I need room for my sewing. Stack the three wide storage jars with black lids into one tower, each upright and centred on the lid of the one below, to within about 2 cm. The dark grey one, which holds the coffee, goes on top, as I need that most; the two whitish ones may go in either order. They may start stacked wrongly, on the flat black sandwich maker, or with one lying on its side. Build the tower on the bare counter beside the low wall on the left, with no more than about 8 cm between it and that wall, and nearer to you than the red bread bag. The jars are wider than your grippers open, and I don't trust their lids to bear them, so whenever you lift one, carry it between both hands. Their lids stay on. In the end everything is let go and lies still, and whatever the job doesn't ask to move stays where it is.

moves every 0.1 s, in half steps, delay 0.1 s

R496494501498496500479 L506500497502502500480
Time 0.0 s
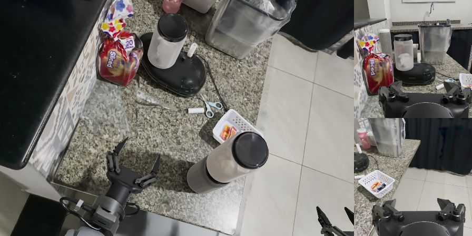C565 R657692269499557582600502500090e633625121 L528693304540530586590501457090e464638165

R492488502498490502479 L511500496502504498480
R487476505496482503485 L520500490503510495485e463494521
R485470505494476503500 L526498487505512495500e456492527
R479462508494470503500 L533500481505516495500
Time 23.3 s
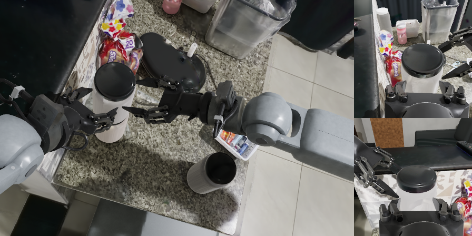C565 R514668325416547527532502595070e662617271 L502668322545565562582499442071e431563220

R479490474499494504500 L527494491501506496500
R479490474499494504500 L527494491499506496500
R479490474499494504500 L527494491499506496500
R495498487500496502500 L508500490500504498500
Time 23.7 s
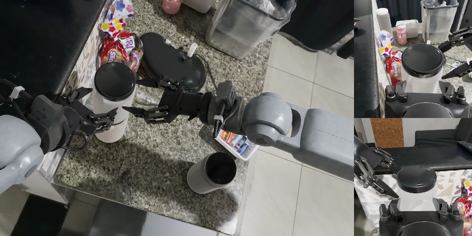C565 R514668325416547527532502595070e662617271 L502668322545565562582499442071e431562220

R513506502500498498500 L490506490498504500500
R522506500 L484506483
R528504499 L480504479
R540508488502502500500 L498516470496504501500
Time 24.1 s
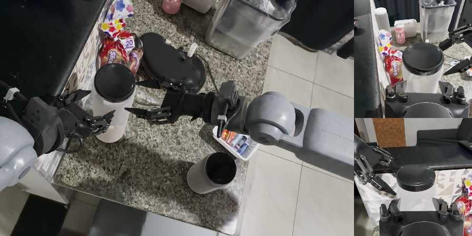C565 R516668325416548526531503595069e664616270 L500668320546565561581498441070e432561219

R546510477502502502500 L516526464494508499500
R560518472501502504500 L533536459493512497500
R567520469501502504500 L537542458493512497500
R560522474 L532538463493510497500
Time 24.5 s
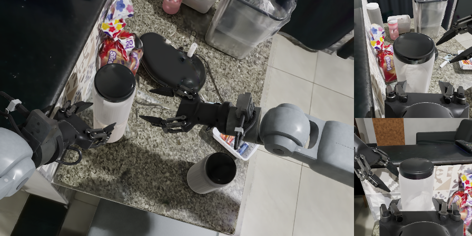C565 R526669321415546527531501595069e672616263 L503673314549566556577497436070e432560220

R560518472500504502500 L534536467495510497500
R563518469501504504500 L541540470497510496500
R571522466501504504500 L547544467497512494500
R547518479 L528528476497508496500e491514536
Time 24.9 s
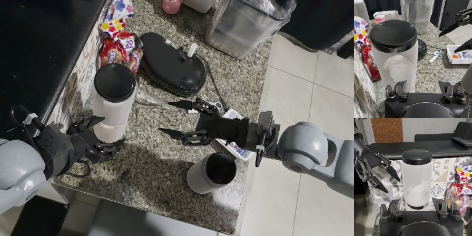C565 R537672315415543529533501594069e681616252 L510681308555566551572494431070e429565227

R545516479 L527526481499506496500e491518536
R553514469500502502500 L539532482501508496500
R569520466501506504500 L550540474499510494500
R547516479 L529524482499506496500
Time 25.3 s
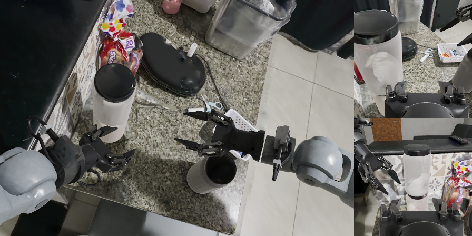C565 R549675309415541532535500594069e688616239 L519688304560564548567492426070e426572236

R547518479 L530522484501504494500
R554514471500502502500 L542528484503506493500
R569522466501504504500 L553536478502508491500
R544516477 L532522486501506496500
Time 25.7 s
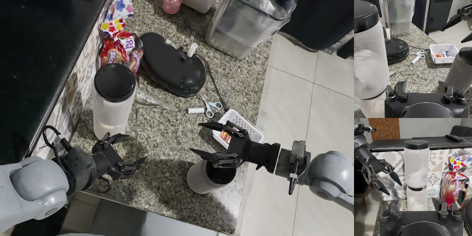C565 R559677304414539533536500593069e692615228 L527692302565559547564490424070e423581243

R545520479498504500500 L530522486501504496500
R552516472500504502500 L544524485507506493500
R569524466501506504500 L555530477506508489500
R544518477 L530522484501504494500
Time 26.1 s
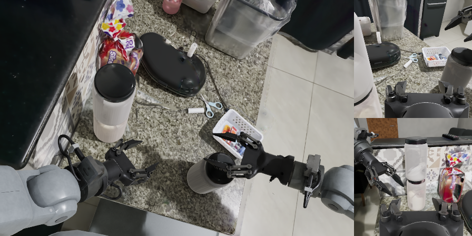C565 R569680300414537535538500593069e695614217 L535697299570554547560490421070e422591250

R545524479 L530520486503504495500
R552526474502502502500 L544522483508504490500
R568536471500506502500 L554528475508506488500
R545526479 L529522482505504495500
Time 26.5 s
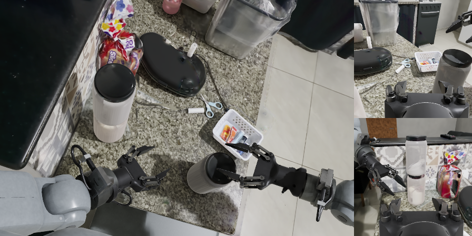C565 R578684295414535537539500592069e696612207 L543700297574547547557491419070e423603255

R541530480500504502500 L530520484507502493500
R546536475503504504500 L541524480512502488500
R561554468498506502500 L551532470511504486500
R539536478 L527524481505502493500
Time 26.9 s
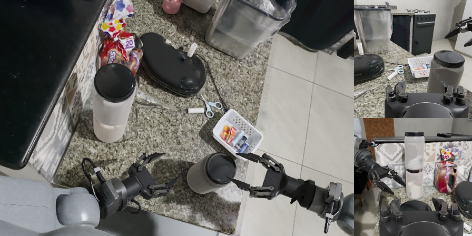C565 R587690291414533539541499591069e696612201 L552704293579537550555493417070e425616260

R533542481498504502500 L526522479508502490500
R533550479503502504500 L538524476515502485500
R538568474498504502500 L542536465513502485500e526588495
R523546483 L523526479509500492500e514554487
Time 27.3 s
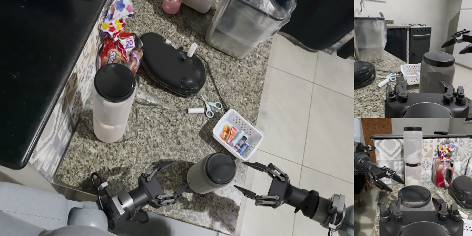C565 R593697288414531541543499590069e696613199 L558707290582526551554496416070e429628263

R513540485500502502500 L515518485507500495500
R508538490 L520512486509500492500
R508546486 L521516484509500492500
R506534491498502502500 L515516485507500495500
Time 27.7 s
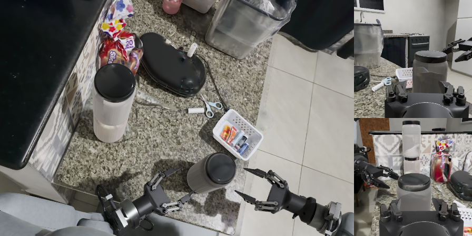C565 R596704286415529543545499590069e696615201 L562710287583518553554498416070e432638261

R504528491 L514514487505500495500
R502518491 L508508490
R499514494 L507506493
R499514496 L507504493502500498500
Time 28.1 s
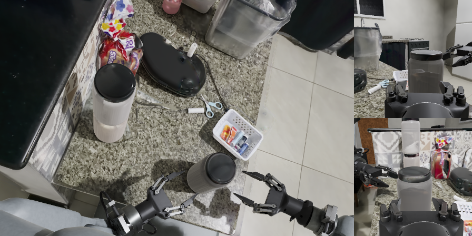C565 R597709285415529544546500589069e696617203 L564712285583514553554499416070e435644260

R499518496 L510504490504500497500
R501516496502500502500 L508506490504500497500
R501516494e497516496 L509504492504500497500e505516483
R501518494e497516493 L507504493e503516483
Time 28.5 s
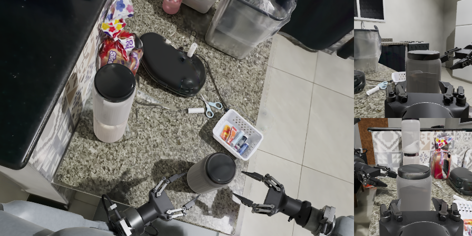C565 R597711285415528544546499589069e695618204 L566712284584511554554500416070e436646260

R499510496 L505502495
R499506496 L504502497
R497502496
hold
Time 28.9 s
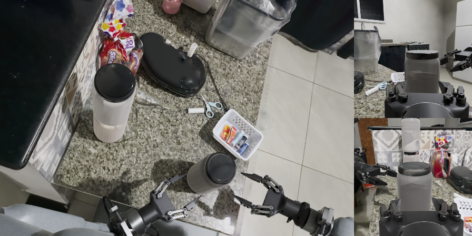C565 R597713284415528544546499589069e695620204 L567713283584510554554500416070e436648258

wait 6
R485500507 L514500508502502498500
R470500514498502500500 L529500515
R461496518 L535496524
R460496516 L533496524
R465496511 L526496519
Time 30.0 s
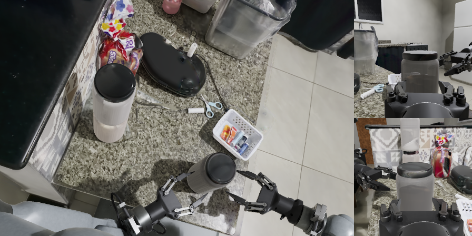C565 R593713287415529545547500588069e695622206 L572713286584509553553500415070e438651259

R470494504 L521494514502498498500
R471490495501500504500 L518490507502494498500e510518486
R465486486501500506500e498514490 L520484498501494496500e509522482
R464472481e499506482 L515470493
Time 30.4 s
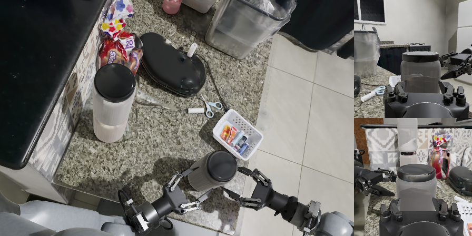C565 R589713290417528548550499587070e694623207 L575713289582509557557501418070e440653258

R466456480501496506500 L515456493
R461428487503494506500 L506426501501504494500
R454408495503494506500 L498408509501504494500
R443390509501496506500 L488390521501506494500
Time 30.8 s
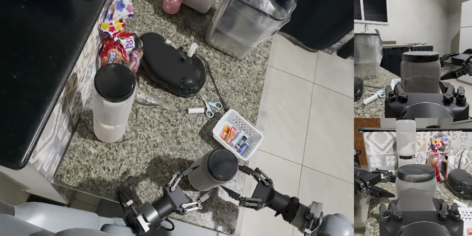C565 R587704291418529549551499586071e695621203 L573704290582509557557501418071e436647258

R436384516501496506500 L479384528501508496500
R429380522505496505500 L472380534503508495500
R427382524505498505500 L472382534503508493500e458396494
R427384524503498506500 L470382534503508493500e465390488
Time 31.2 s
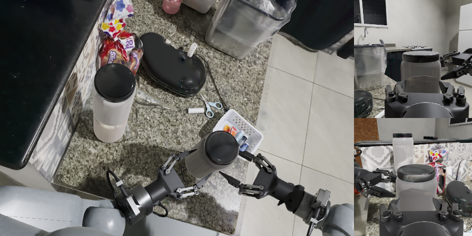C565 R579686298420529552554500584071e696617202 L565686298583510554555500416071e428627259

R427384524503496506500 L470384532503508495500
R427384522505496505500 L469384530503508495500
R429384522505496505500 L471384528503508495500
R428384520503496506500 L470386526503508495500
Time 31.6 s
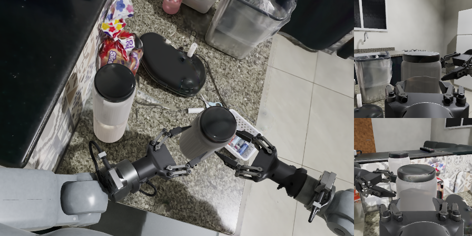C565 R571669304421529554556500583071e696616206 L557669305585510552552500415071e423606256

R430384518505496503500 L472386524505508495500
R427384514505496503500 L469388520506508497500
R427386512505494503500 L467390517504508497500
R423388511505494503500 L464394515504508497500
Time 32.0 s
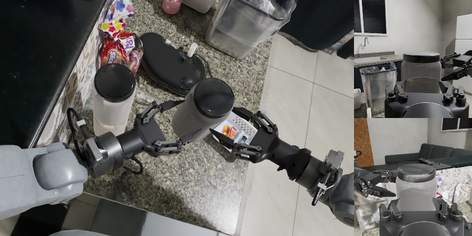C565 R561650311422529556558501581071e695615217 L547649312586509550550499414071e424580248

R421390511505496503500 L460398514504508499500
R425406502505494503500e478474586 L465416509504508499500
R430422495505492503500e478472576 L469434506506506499500e510478425
R451456487502492502500 L489464498504506499500e494508450
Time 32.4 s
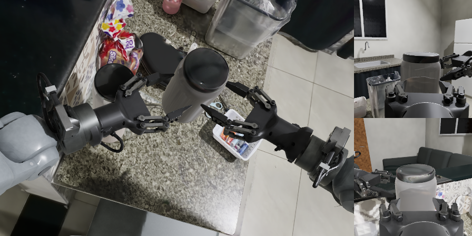C565 R550632317423528558560500580071e691612231 L536632317587509548548500412071e430561235

R468476482502492502500 L506480491
R478490480500492502500 L515492485
R480492479500492502500 L517492482500506498500
R480492479501492504500 L517492482500506498500
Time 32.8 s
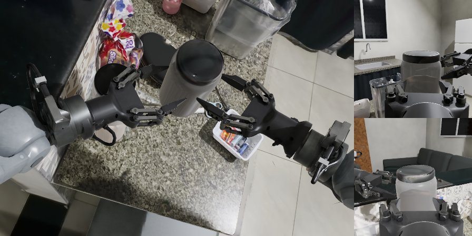C565 R548630317423528558560499580071e690611235 L535630318587509549549500413071e430562230

R480492479501494504500 L517490482502506498500
R480492481498494502500 L517490482502506498500
R482494481498494502500 L519490482502506498500
R482494481500494502500 L519490482502506498500
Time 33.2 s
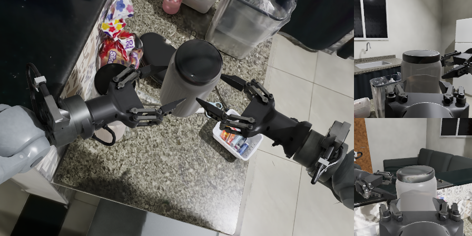C565 R548630317423527558560499580071e690611235 L535631318587509549549500413071e430562230

R482494481500494502500 L519490482502506498500
R482494481500494502500 L519490482502506498500
R469480486498494502500 L503476485502506498500
R453466491498494502500 L488464490502508498500
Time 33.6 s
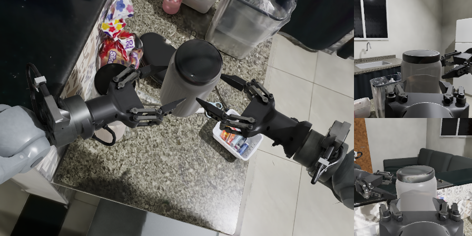C565 R547629317423528558560500580071e689610238 L534630318587510549549500413071e431561227

R428450496501494504500 L461450499502508498500e505502440
R410444499499494504500 L444444505500506500500e504508428
R401454495497492505500 L436456508500504502500
R405468492497492505500 L436470508500504502500
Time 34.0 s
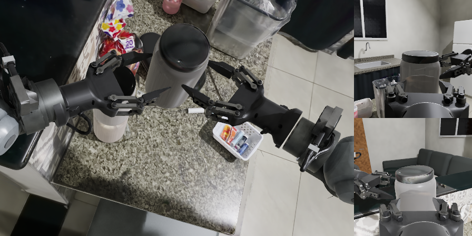C565 R536621321423528558561502579071e682608251 L522621320588511547547499412071e432560218

R406478489497492505500 L438480506498504500500
R432482487499492504500 L464486501e498514478
R438492485499492504500 L469496500500502500500e493520483
R439500491499494504500 L471502495
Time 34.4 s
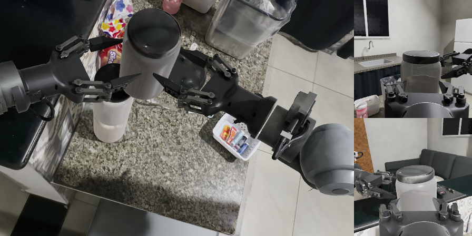C565 R525619322422527557560504580071e673608262 L511619322588513547547498412071e433560214

R439504489499494504500 L471504497498504500500
R449504487498494502500 L481502498
R457506486 L489506494
R464510484 L497510493
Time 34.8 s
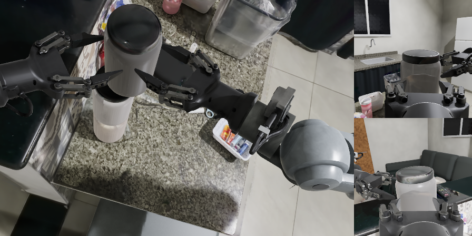C565 R517620323422527557560505580071e667608268 L504621323587514547547498412071e432562214

R468510484 L500510492e488524500
R473508485 L504506491502506498500e487524496
R475504485 L506502491501506496500
R479502486 L510500490502506498500
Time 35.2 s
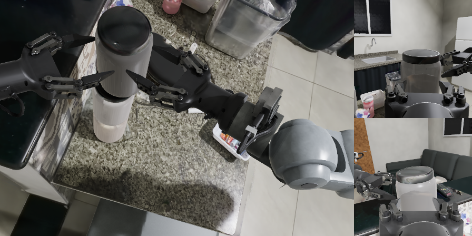C565 R514622323422527556559505580071e664609271 L501623324587514547548498412071e431565214

R481504485 L512502490
R481508485 L514506489
R483508485 L514506489
R485504485 L516502489e493518497
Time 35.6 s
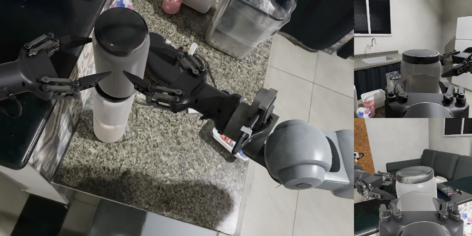C565 R513624324422527556559505580071e663610271 L500624324587514547547499412071e430566214

R485502485 L518500488e493516495
R485500485 L518498488
R484500483 L518500488
R484500483 L518500488
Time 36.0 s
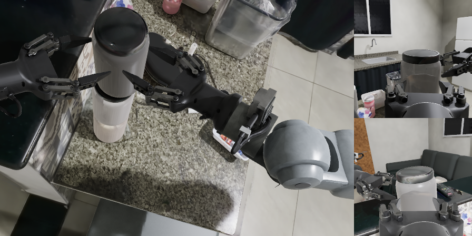C565 R513624324422527557560505580071e664610271 L499625325587513547547499412071e429567214

R484500483 L518500488
R484500483 L518500486
R486500482 L518500486
R495506487498494500500 L503500493500506498500
R505510493498490500500 L489502498498508498500
R516508489498492500500 L482500493498506498500
R527508491 L478498490
R532494484500500500506 L468486490500500500506
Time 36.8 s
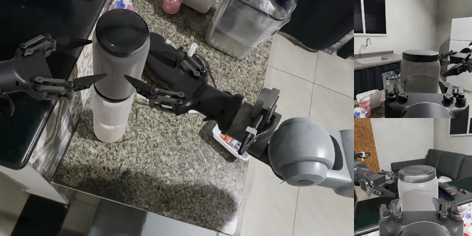C565 R515625321419527553556506583069e667610268 L497625323589514543543497410070e429568214

R533482481500500500506 L463474489502500500506
R543466480500502500512 L455464486502498500512
R550458476500502500508 L448458484500498500508
R543462480500500500512 L455466488500498500512
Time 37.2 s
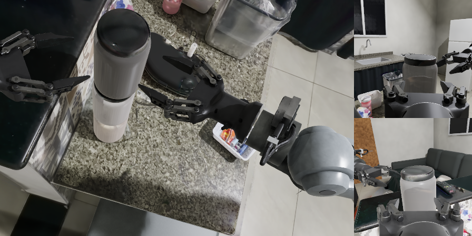C565 R521621317419527552556506583079e672609264 L490620320590513542543497410079e431567211

R534472487502500500509 L466474492502498500509
R519484494502502500506 L485486497502498500506
R508494498 L492494502
hold
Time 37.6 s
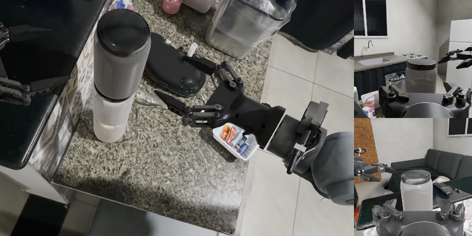C565 R526617315420527553556505583088e677606258 L485616318589513543543498410089e432566208

hold
hold
hold
hold
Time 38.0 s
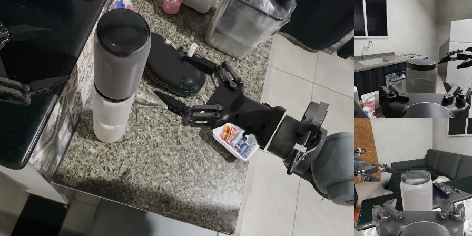C565 R526617315420527553556505583088e677606258 L485615318589513543543498410089e432566207

hold
hold
hold
hold
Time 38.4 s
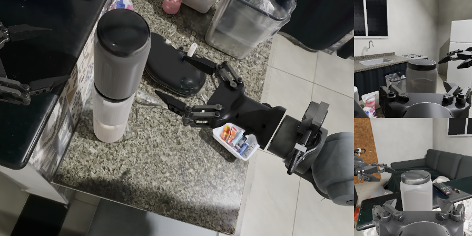C565 R526617315420527553556505583088e677606258 L485615318589513543544498410089e432566207

hold
hold
hold
hold
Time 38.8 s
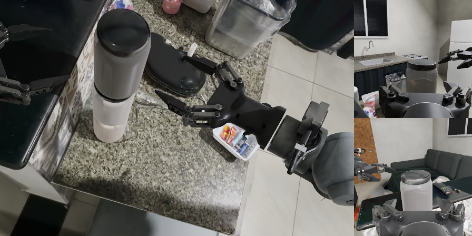C565 R527617315420527553556505583088e677606258 L485615318589513543544498410089e432566207

done
